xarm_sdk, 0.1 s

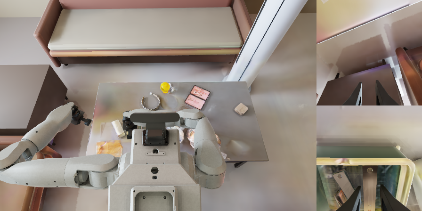R 404 201 36, -1 0 -100, -9 100 0, 24. L 422 558 152, 7 15 -99, -92 38 0, 18. Camera -168 -16 1382, 50 1 -86, 0 -100 -1
right.set_servo_cartesian([404.4, 200.6, 35.5, 179.9, -0.6, -174.9])
right.set_gripper_position(231)
left.set_servo_cartesian([421.6, 558.0, 151.6, -179.8, 9.5, -112.5])
left.set_gripper_position(166)

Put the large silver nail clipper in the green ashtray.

right.set_servo_cartesian([404.4, 200.7, 35.7, 179.8, -0.6, -174.9])
right.set_gripper_position(296)
left.set_servo_cartesian([421.6, 558.0, 151.6, -179.8, 9.6, -112.6])
left.set_gripper_position(165)
